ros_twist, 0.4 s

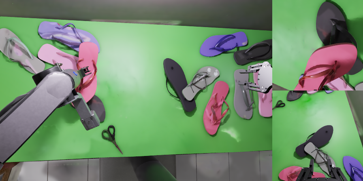R 381 -222 287, 10 56 -82, 98 -18 -1, 29. L 412 288 137, 29 -8 -95, -39 90 -19, 9. Camera 302 203 848, 7 -15 -99, -1 -99 15

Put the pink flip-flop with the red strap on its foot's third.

right_twist: {linear: {x: 0.000, y: 0.000, z: 0.000}, angular: {x: 0.00, y: 0.00, z: 0.00}}
right_gripper: {position: 0.030}
left_twist: {linear: {x: -0.063, y: 0.131, z: -0.002}, angular: {x: -0.01, y: -0.03, z: 0.32}}
left_gripper: {position: 0.000}
